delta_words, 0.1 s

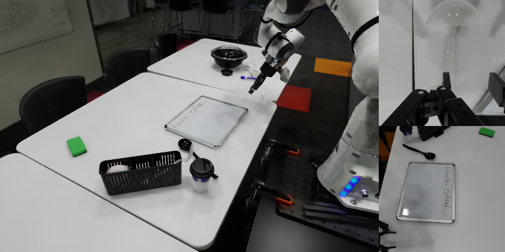R 329 580 1126, -43 89 14, -38 -5 -92, 48. Camera 655, 0 59 81, 100 0 0

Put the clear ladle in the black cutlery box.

R left 11 down 29 away 23 tipaway 3 tipleft 2 close 16
